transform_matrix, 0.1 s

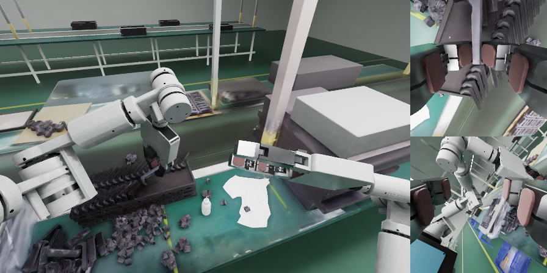R 419 -75 451, 18 98 10, 51 -1 -86, 101. L 616 206 176, 20 21 -96, 66 69 29, 19. Base. Camera 58 1 789, 79 0 -61, 1 -100 1
right matrix: 0.844 0.507 0.177 0.419 -0.200 -0.007 0.980 -0.075 0.498 -0.862 0.095 0.451; gripper: 0.101
left matrix: -0.723 0.662 0.198 0.616 0.691 0.691 0.211 0.206 0.003 0.290 -0.957 0.176; gripper: 0.019
base: 0.000 0.000 0.000

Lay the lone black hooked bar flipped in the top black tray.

right matrix: 0.844 0.507 0.176 0.419 -0.200 -0.008 0.980 -0.075 0.498 -0.862 0.095 0.451
left matrix: -0.721 0.667 0.187 0.617 0.693 0.693 0.198 0.208 0.003 0.273 -0.962 0.166
